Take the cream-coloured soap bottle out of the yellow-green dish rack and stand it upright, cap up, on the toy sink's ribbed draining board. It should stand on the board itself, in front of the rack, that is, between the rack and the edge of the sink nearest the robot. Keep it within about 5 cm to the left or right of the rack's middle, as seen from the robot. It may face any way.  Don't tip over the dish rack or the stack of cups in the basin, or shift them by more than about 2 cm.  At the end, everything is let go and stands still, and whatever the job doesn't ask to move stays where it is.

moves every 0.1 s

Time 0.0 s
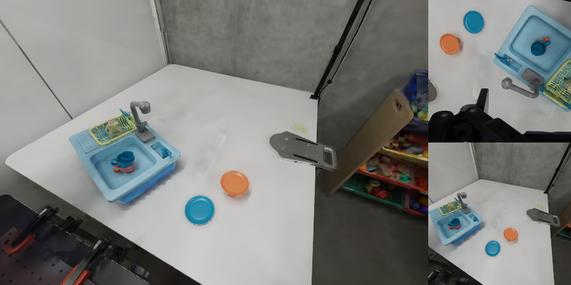C545 R420502331520598499404520521088e379443215

R495510509500504501500
R490521517501507501500
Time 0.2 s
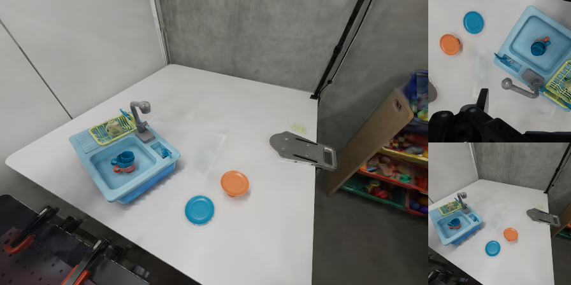C545 R419503332520598499405520522088e379443216

R482539533502513502500
R475553545502518503500
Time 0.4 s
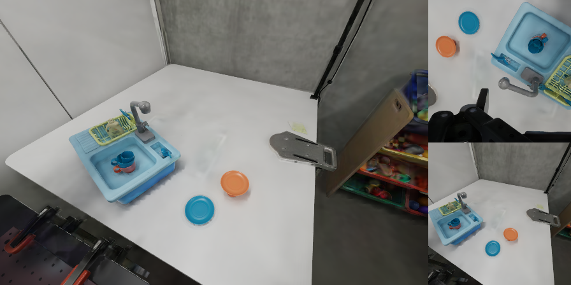C545 R417508336519598498406519528088e380442219

R472562552502521504500
R472565555502523505500
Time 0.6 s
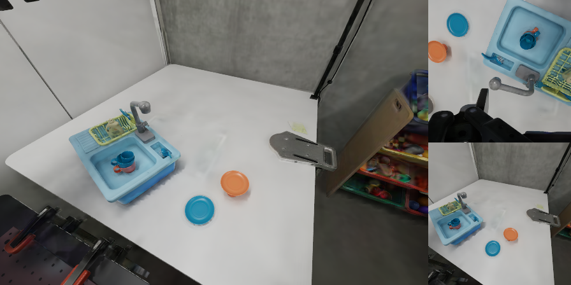C545 R412518343518598497409517538088e381441226

R474566555503524505500
R475565555503524505500
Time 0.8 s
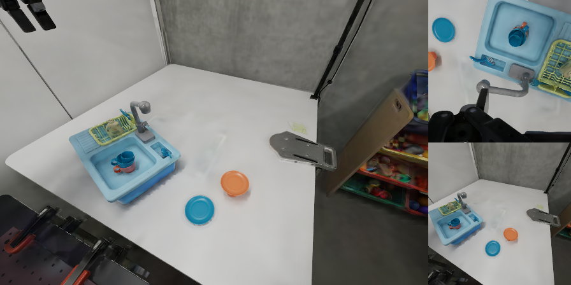C545 R408528350515599497414515548088e384440235

R475563555503524505492
R475562555503524505492
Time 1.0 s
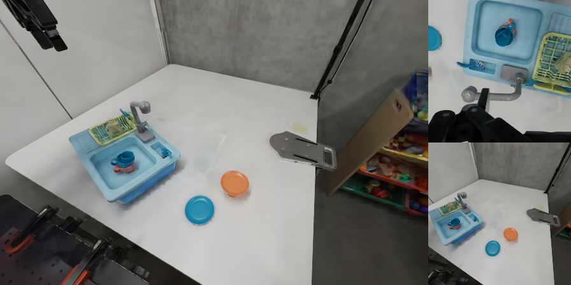C545 R404538357513599496420512558083e387440243

R475562556503524505486
R477564556503524504492
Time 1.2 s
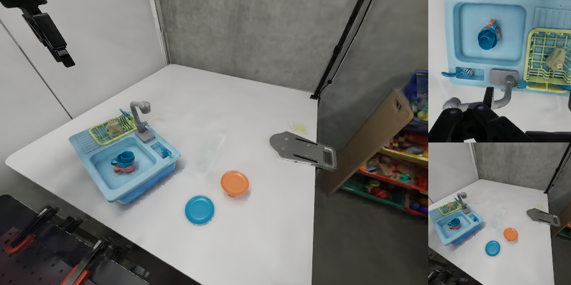C545 R400548364509600497427509568075e390442252

R479566555503523503486
R479569554503523503493
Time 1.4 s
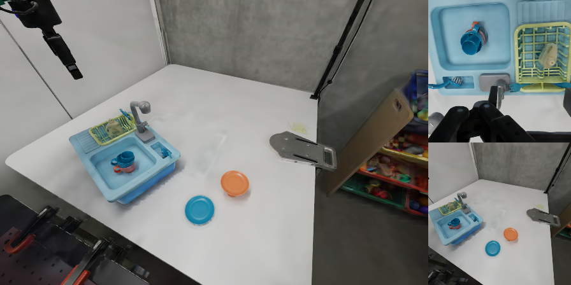C545 R397558370507600497435507576067e393445262

R479571552502523503486
R479573550502523503492
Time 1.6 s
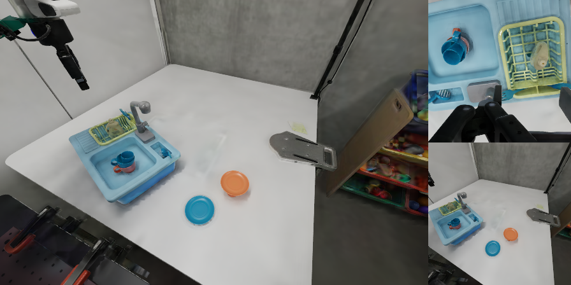C545 R393569376505600497444505583059e396449271

R482571545502522503488
R486568540503521503495
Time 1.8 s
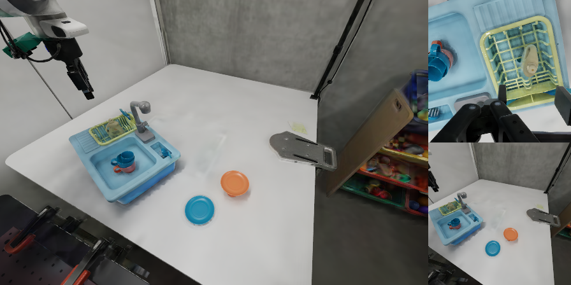C545 R390580381502600498454503589052e399454280

R492560532502518502500
R496553526502516501500
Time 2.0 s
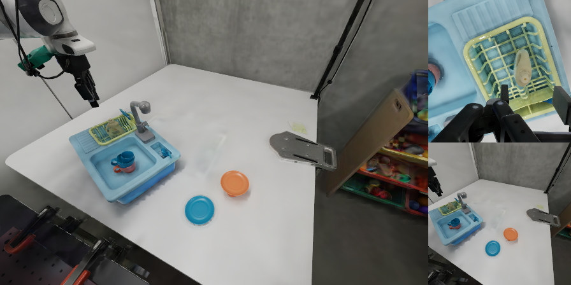C545 R388590384499600498462502592050e400459286

R499539520502512500500
R501529516502509499500
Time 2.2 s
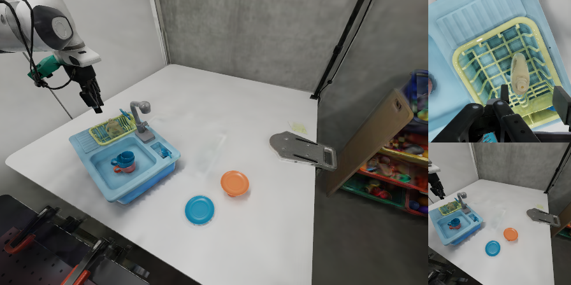C545 R387597386498600498468501595050e401463291

R502516513502506498500
R503506511502504498500
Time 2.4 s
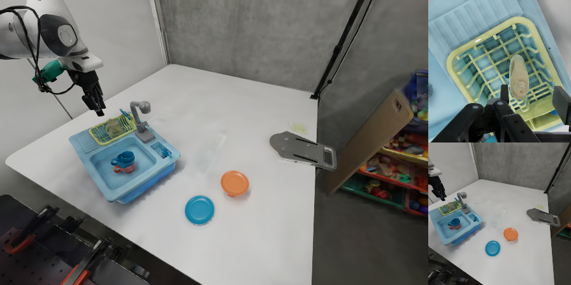C545 R387600387498600498470501595050e401464292

R503500509502502498500
R503498508502501498500
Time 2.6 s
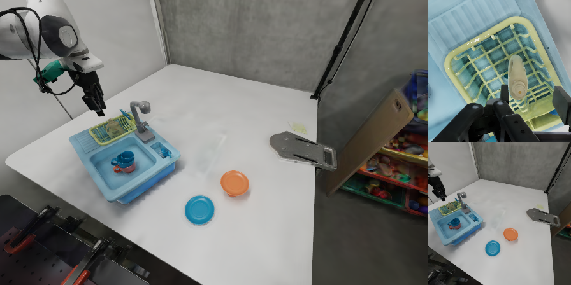C545 R387600387498600499471501596050e401465293

R503498507502501497500
R503498507
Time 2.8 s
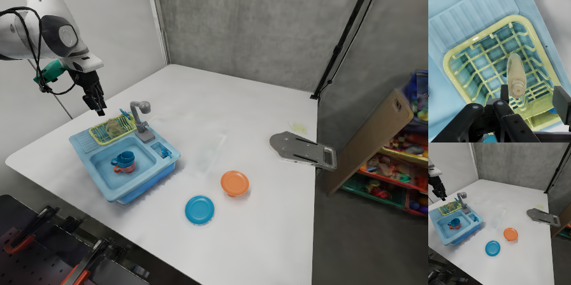C545 R388600388499600499471500596050e400465293

R502499505
R501499503
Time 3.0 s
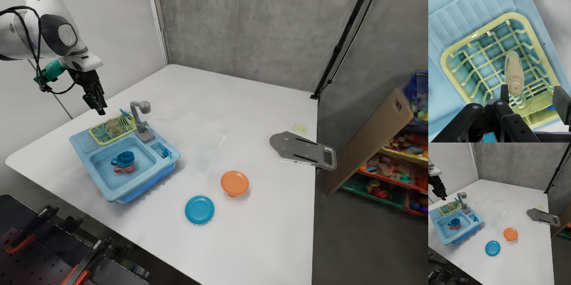C545 R388599389500600500472500596050e400465293

R501500502
hold
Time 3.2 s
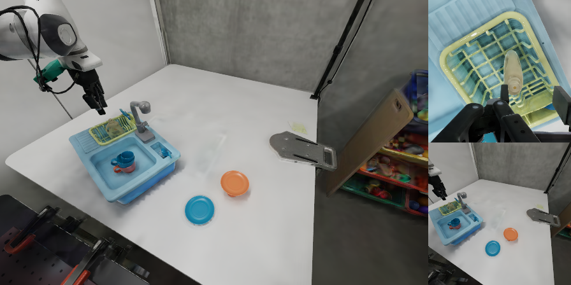C545 R388599389500600500472500596050e400465293

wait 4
R504505497
R508509494500499501500
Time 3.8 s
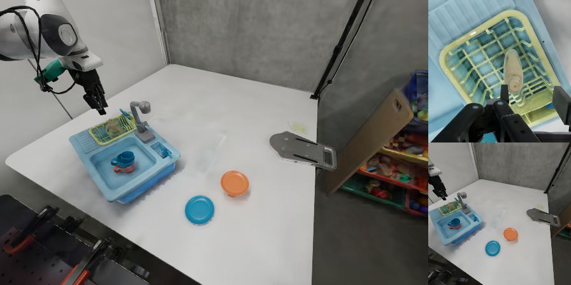C545 R388600389501600500472500596050e400465293

R510517493500498501500
R510524491499497501500
